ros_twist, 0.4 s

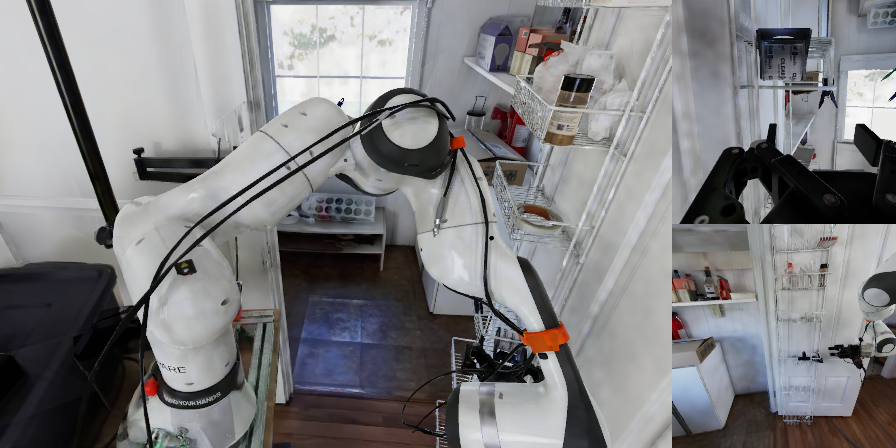R 558 90 33, 45 88 -15, -89 46 0, 76. Camera 181 -379 631, 6 84 -53, 100 -7 1

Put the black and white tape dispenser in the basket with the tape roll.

twist: {linear: {x: 0.016, y: -0.022, z: -0.044}, angular: {x: 0.05, y: -0.03, z: -0.13}}
gripper: {position: 0.076}
